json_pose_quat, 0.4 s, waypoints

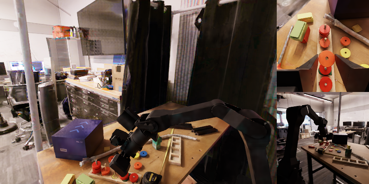R 475 125 81, 57 19 -80, 32 -95 0, 34. Camera 158 447 480, 54 -80 -25, -83 -56 -1
{"arm": {"position": [0.475, 0.125, 0.081], "rotation": [0.050, -0.937, -0.153, -0.310], "gripper": 0.034}}

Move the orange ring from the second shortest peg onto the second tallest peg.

{"arm": {"position": [0.530, 0.142, 0.078], "rotation": [0.050, -0.938, -0.150, -0.310], "gripper": 0.031}}
